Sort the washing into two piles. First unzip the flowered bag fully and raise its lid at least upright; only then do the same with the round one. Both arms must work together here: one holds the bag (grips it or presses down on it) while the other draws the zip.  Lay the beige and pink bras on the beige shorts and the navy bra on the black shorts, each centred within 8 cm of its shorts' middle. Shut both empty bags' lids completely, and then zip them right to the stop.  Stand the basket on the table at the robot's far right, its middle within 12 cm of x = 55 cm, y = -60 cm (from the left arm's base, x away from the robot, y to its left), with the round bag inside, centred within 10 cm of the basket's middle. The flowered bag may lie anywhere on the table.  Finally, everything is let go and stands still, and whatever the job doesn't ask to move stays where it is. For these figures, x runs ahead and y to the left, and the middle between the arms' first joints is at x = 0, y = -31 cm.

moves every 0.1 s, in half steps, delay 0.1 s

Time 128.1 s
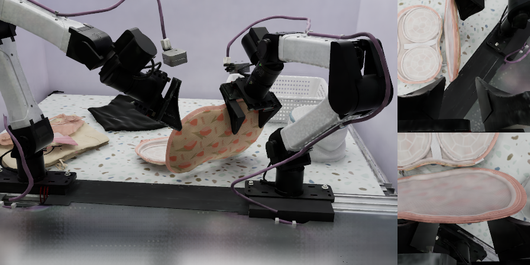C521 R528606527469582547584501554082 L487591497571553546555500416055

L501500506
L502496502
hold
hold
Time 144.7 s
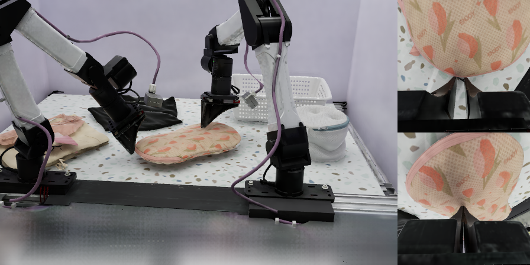C521 R505622564494599487525489404000 L456628538553583518534499406013

R516526497497500488500 L504496502
R516526495497500488500 L504496502
R516526495495500488500 L504496502
R516526495497500488500 L504496504
R516526495497500488500 L504496504
R516526495497500488500 L500496518502512496500
R516526495495500488500 L495496533502528496500
R516526497495500488500 L494494547502542498500
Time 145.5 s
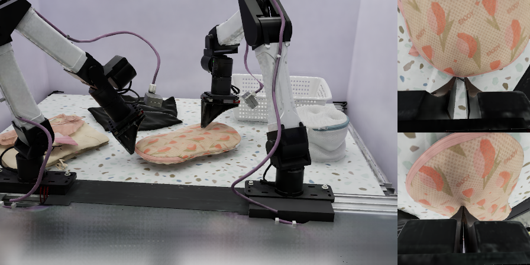C521 R505622564494599487525489404000 L456628538553583517534498406013

R516526497497500488500 L495494553506550499500
R516526495497500488500 L499494552508556501500
R516526495497500488500 L503494552510560499500
R516526495497500488500 L510494549510562499500
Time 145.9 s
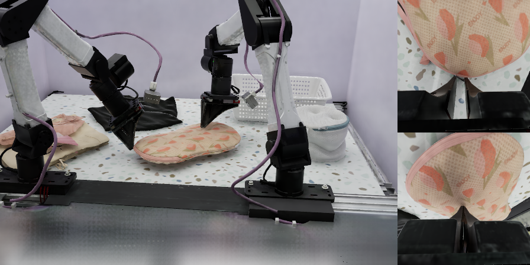C521 R505622564494599487524489404000 L455628545557582503514494401014

R518526494495500488500 L514494547510564497500
R518526494495500488500 L518494543510564497500
R518526494497500488500 L522494540510564497500
R516526495495498488500 L526494540510564499500
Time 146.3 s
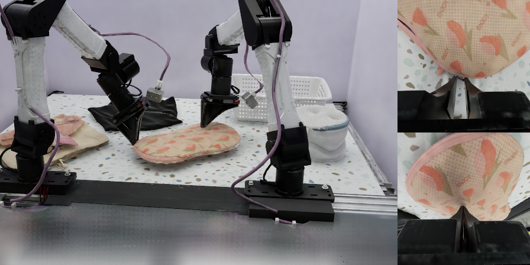C521 R505622564494599487524489404000 L457628552556583490492494401014

R516526495495498488500 L529494538508562501500
R516526495497498488500 L533494535508558501500
R516526495497498488500 L535494535508554503500
R516526495495498488500 L537494533510548503500
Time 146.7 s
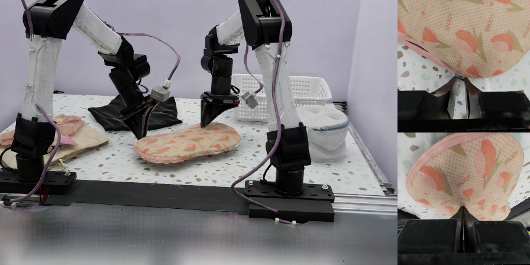C521 R505622564494599487524489404000 L461628559549583475464494407014

R518526494495498488500 L541494533510544505500
R516526495495498488500 L543494532512540505500
R516526495495498488500 L547494532512538505500
R516526495495498488500 L549494534512536503500
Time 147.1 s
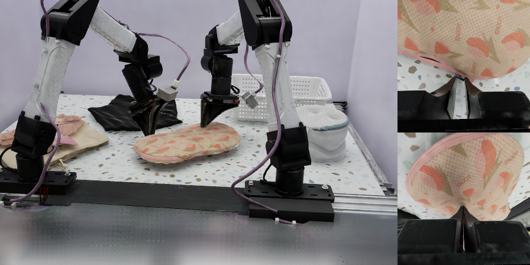C521 R505622564494599487524489404000 L467628564542585467447493415014

R516526495495498488500 L551494534512534503508
R516526495495498488500 L549494534514530501500
R516526495495498488500 L547496532514528499500
R516526495495498488500 L543496528514524499500
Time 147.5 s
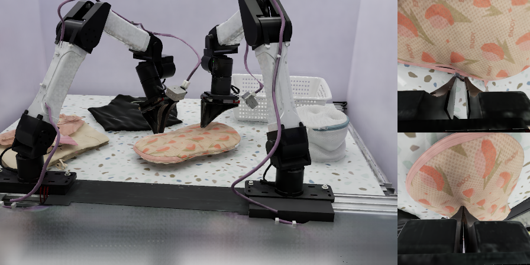C521 R505622564494599487524489404000 L473628567535586463437492423014

R516526495495498488500 L534496521512520497500
R516526495495498488500 L530496519514518497500
R516526495495498488500 L528496520512516497500
R516526495495498488500 L530496519512518497500
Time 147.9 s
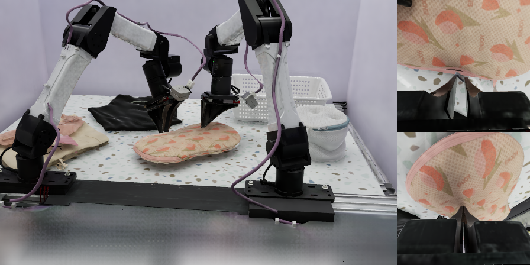C521 R505622564494599487524489404000 L476628570532587462433492426014

R516526495495498488500 L532496521512518497500
R516526495495498488500 L532496523514518497500
R516526495495498488500 L532496521514516497500
R516526495495498488500 L528498520514512495500
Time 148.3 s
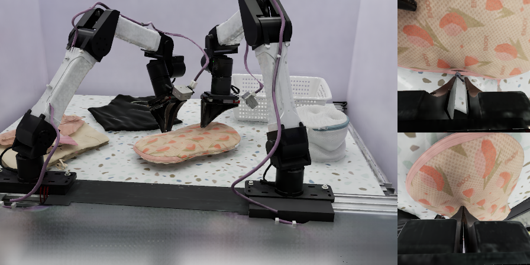C521 R505622564494599487524489404000 L477628571529587460430491430014

R516526495495498488500 L523498516514510495500
R516526495495498488500 L521498514512510495500
R516526495495498488500 L521498514512510495500
R515526493495498488500 L521498516512510495500
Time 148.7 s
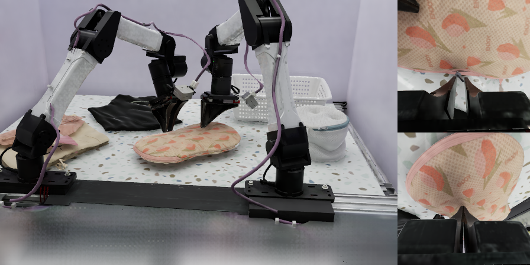C521 R505622564494599487524489404000 L478628571529587460429492431014

R516526495495498488500 L519498512512508495500
R516526495495498488500 L515498511510504495500
R516526495495498488500 L513498509506502495500
R516526495495498488500 L508498505
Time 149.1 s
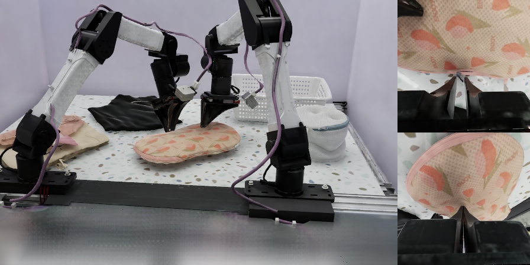C521 R505622564494599487524489404000 L480628572528588462426495433014

R516526495495498488500 L504498504
R516526495495498488500
R516526495495498488500
R516526495495498488500
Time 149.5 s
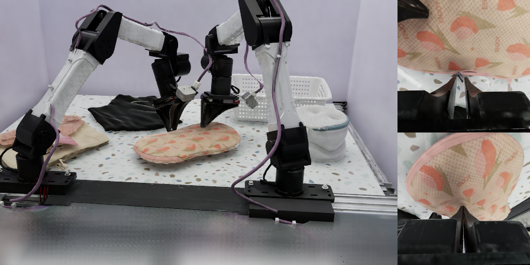C521 R505622564494599487524489404000 L481628573529588464426497433014

R516526495495498488500 L496498498
R516526495495498488500 L496498498
R515526493495498488500 L496498498
R516526495495498488500 L496498498
R516526495495498488500 L496498498
R516526495495498488500 L496498498
R516526495495498488490 L498500498500500500514
R516526495495498488500 L500500500500500500513
R516526495497498488500 L498502500498500500510
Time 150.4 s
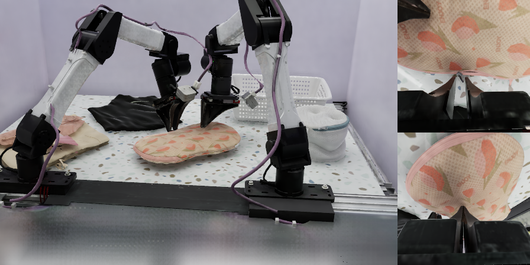C521 R505622564494599487524489404000 L481628574530588464426498433016

R516526495495498488500 L494500495
R516526495495498488500 L483492508
R516526495495498488500 L470486521496500504500
R510500495497498492500 L467458517500500504500
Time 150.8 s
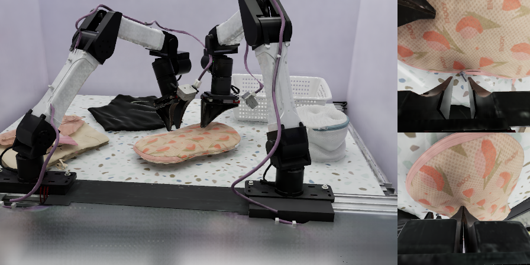C521 R505622564494599487524489404000 L482626575531588465425500434026

R506474497498500496500 L466442507503498506500
R498462502502488498514 L463458463511496509492
R488454505504476498506 L468464427525496510492
R485454511506476499500 L466472431527494510494
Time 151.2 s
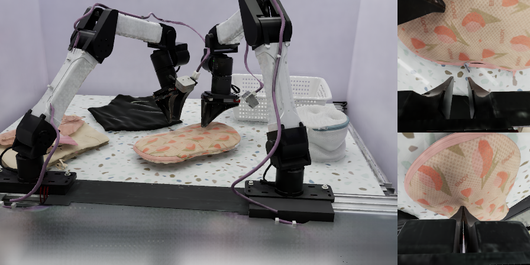C521 R505621564495599486525488404005 L481621576533589469425504434022

R481466514508466501500 L486476433539494505493
R477478508508458499500 L497496448544490502493
R478486504506462499500 L480522460535486509495
R475484508508458499505 L484516453539484509494
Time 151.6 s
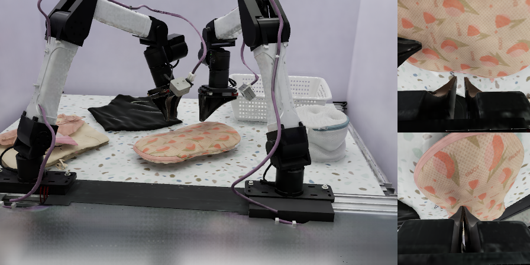C521 R503618566496599489537491408002 L480615561533593482423515438013

R477482512510454499505 L490506459545482504495
R479482514510460499505 L481510464539480505500
R477482514512456501500 L484502455543482504493
R477484512512454499500 L486500459546478502493
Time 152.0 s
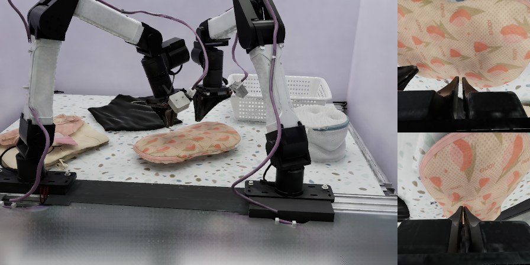C521 R501618567498600491553493415005 L481615550533594497422526442004

R479482514510460501500 L479510470539478505500
R473482518512456501505 L479510486528480504500
R473482518512452501505 L479508518518478502500
R470482521514444499505 L475520530512480505500
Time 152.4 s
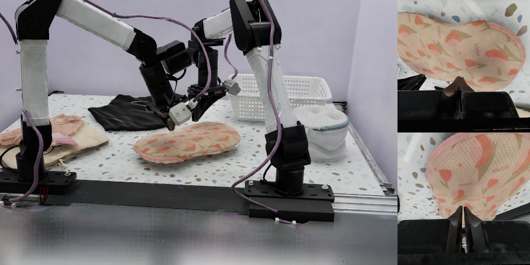C521 R498618569499600494567496426007 L483614542535593511423535447000

R468484519514440499500 L472534523508484505500
R468484519514438499500 L470544519507486507500
R470484519514438501500 L467552515505486508500
R470482521516440501505 L467550513503486510500
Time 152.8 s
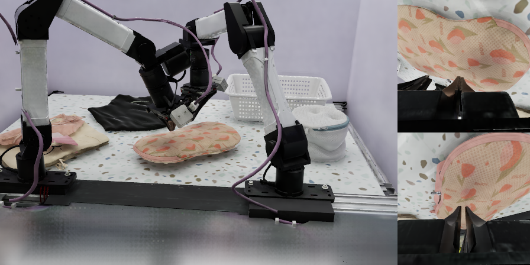C521 R494618571500600498583499444010 L482616543535592515425538446000

R470482523516438501505 L465552511501486512500
R466482525518438500506 L465546511501486514500
R464482525518438500500 L465542511501486514500
R466482525518438500500 L465536511501486512500
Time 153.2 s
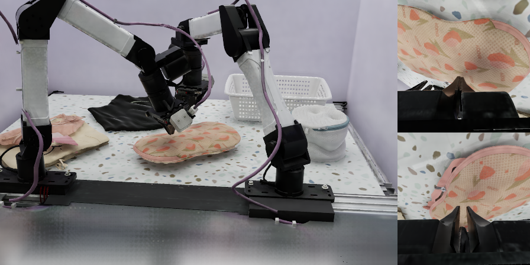C521 R490618572500600502595501468016 L482618543535592515425537446000

R464482527518438502500 L467532513501486512500
R463482531518438502500 L467532513501486512500
R461482534520438504500 L465532511501488512500
R459482534520438504506 L469530511501488510500
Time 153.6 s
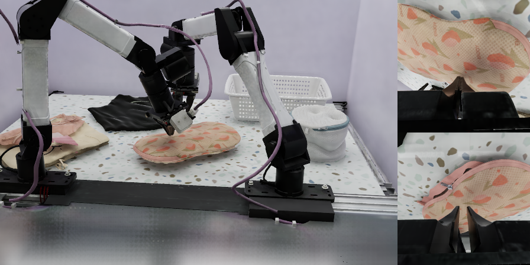C521 R487619573499600505600501494017 L481619543534593515425536444000

R457480532520438504506 L479520508503492508500
R457480534520440504507 L478518502501494508500
R459480534521446506500 L480518498499498508500
R462480529518452504500 L479516494497498508500
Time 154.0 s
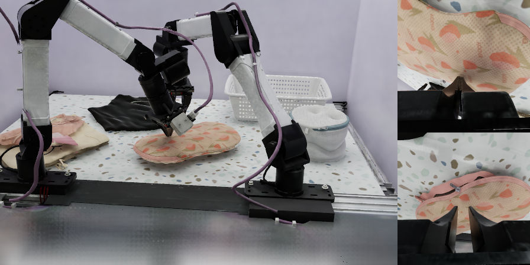C521 R483619575497600509598501520024 L480620545533592519427538443000

R464480529519456506500 L481516492495500508500
R463480531519458506500 L481516492495500508500
R460480530519458506500 L481516492495500508500
R464480527517466507500 L481516492495500508500
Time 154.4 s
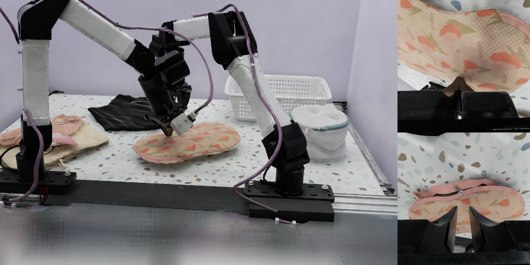C521 R481619576495599511593501536025 L480621545533592520428538443000

R466478525515476507500 L481516492495500508500
R472478521513484507500 L481516492495500508500
R474476520513490509500 L481516492495500508500
R475478518511492507500 L481516492495500508500
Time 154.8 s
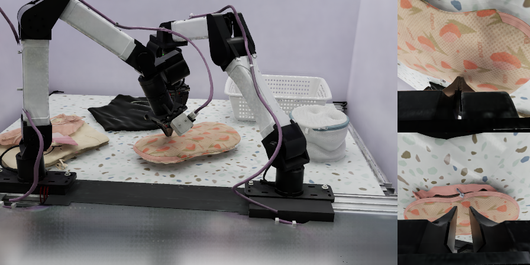C521 R480619577494599512588500547025 L480621545533592520428538443000

R475478516511494507500 L481516492495500508500
R477478516509494507500 L481516492495500508500
R483486510506496505500 L481516492495500508500
R492494505 L481516492495500508500
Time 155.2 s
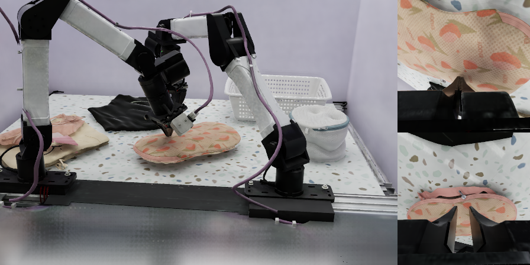C521 R477617579491598516587500549025 L480621545533592520428538443000

L481516492495500508500
L481516492495500508500
L481516492495500508500
L481516492495500508500
L481516492495500508500
R498518500 L481518490495500508500
R498532502 L483520489493500509500
R498542502 L483522489493500509500
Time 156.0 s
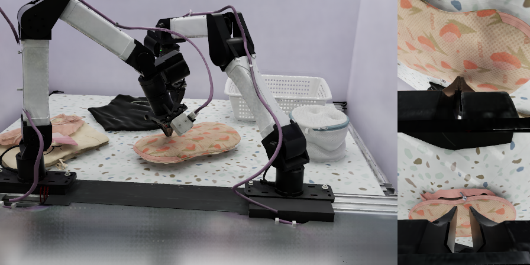C521 R476617580490598517587500550025 L480621545533592520428538443000

R500548498 L483522489493500509500
R502546498 L483522489493500509500
R502542498 L483522489493500509500
R502538496 L483522489493500509500
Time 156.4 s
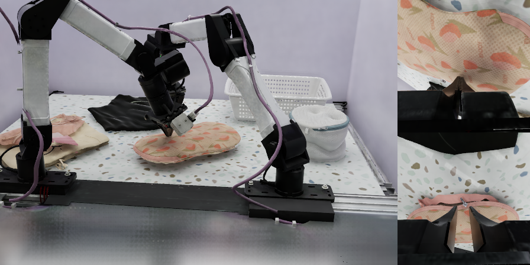C521 R476621581489598518587500550025 L480621545533592520428538442000

R502532496 L483522489493500509500
R503532494 L483522489493500509500
R507532489 L483522489493500509500
R509534487 L483522489493500509500
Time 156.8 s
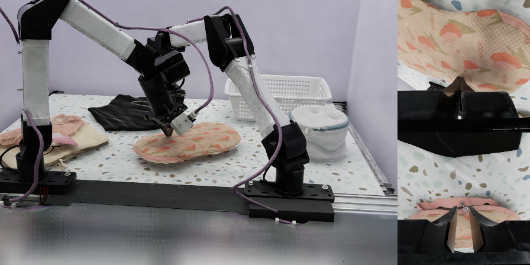C521 R476624581489598518587500550025 L480621546533592520428538442000

R507526489 L483522489493500509500
R503514494 L483522489493500509500
R502506496 L483522489493502509500
R503506494 L483522489493502509500
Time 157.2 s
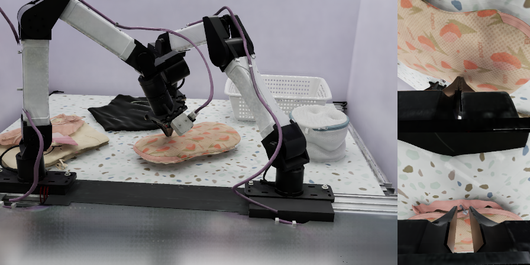C521 R476627580490598517587500550025 L480621546533592520428538442000

R505506492 L483522489493502509500
R505506492 L483522489493502509500
R505504492 L483522489493502509500
R502498496 L483522489493502509500
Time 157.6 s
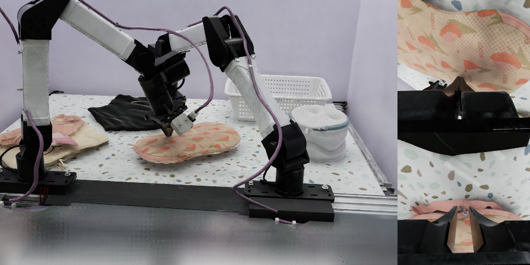C521 R476628580490598517587500550025 L480621546533592520428538442000

R500496498 L483522489493502509500
R498494500 L483522489493502509500
R500494500 L483522489493502509500
R500494500 L483522489493502509500
R500494500 L483522489493502509500
R500494500 L483522489493502509500
R500494500 L483522489493502509500
R500494500 L483522489493502509500
R500494500 L483522489493502509500
R500494500500502500475 L483522489493502509500
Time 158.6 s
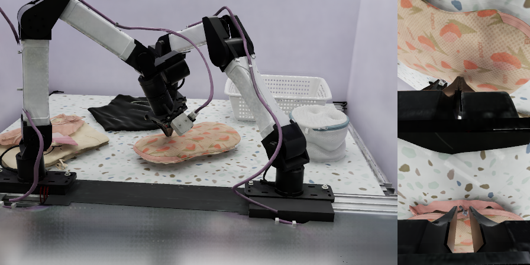C521 R477629579491598516587500550025 L480621546533592520428538442000

R500494500500502500475 L483522489493502509500
R500494500500502500484 L483522489493502509500
R500496500500502500487 L483522487493502509500
R500496500500502500487 L483522487493502509500
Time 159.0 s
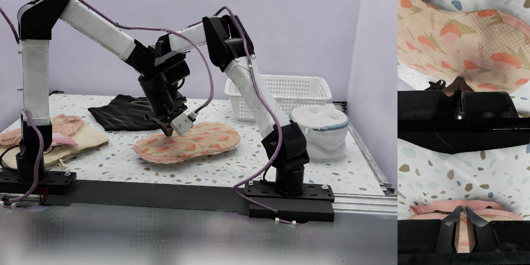C521 R477629579491598516587500550013 L480621546533592520428539442000

R500494500500502502487 L483522487493502509500
R498494500 L483522489493502509500
R498496500 L483522489493502509500
R500496500 L483522489493502509500
R500496502 L483522489493502511500
R500496502 L483522487493502509500
R500496502 L483522487493502511500
R500496502 L483522489493502509500
R500496502 L483522489493502509500
R500496500 L483522489493502509500
R500496500 L483522489493502509500
R500496500 L483522489493502509500
L483522487493502509500
L483522487493502509500
R515496511502508500508 L481524488493500511508
R528496520502516500500 L479526488491500511500
R539498529500522500500 L479526488491500511500
R547498534500524500500 L479526486491500511500
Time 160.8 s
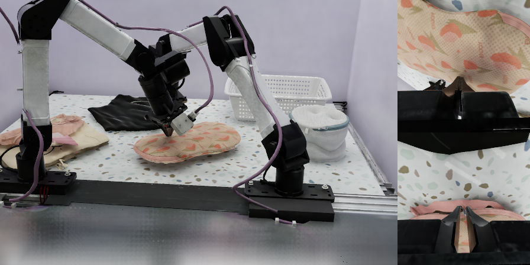C521 R478628580491598517589501546014 L481620546534592520429539442000

R553498538502526498500 L477528484491502513500
R558498541502526498500 L476528478489502513500
R558498543506526497500 L476526474489504513500
R562498549508526497500 L476526474489504513500
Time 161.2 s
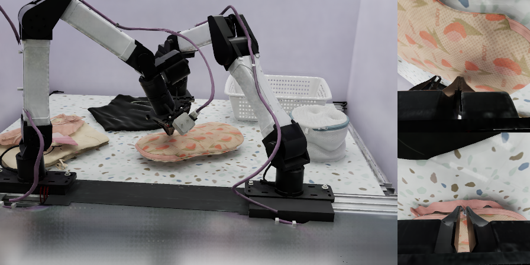C521 R483628583492599515595503532014 L481620548535591522430541442000

R567498552512528497500 L474526474489504513500
R571498556514530495500 L472526474487504515500
R575498556517536492500 L472526474487502515500
R577496556519540492500 L471526472487504515500
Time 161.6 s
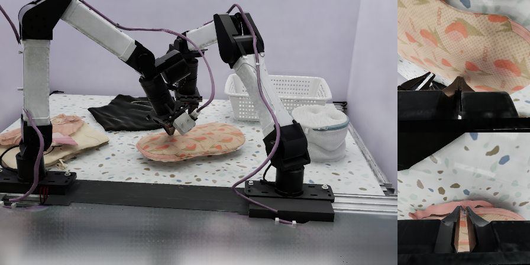C521 R489628585493599515598505518014 L482620548536591522430542442000

R579496551521544490500 L471524472487504515500
R582496547521546486500 L470526473487504515500
R582498541521548486500 L470526473487504515500
R582496537521550484500 L470526473487504517500
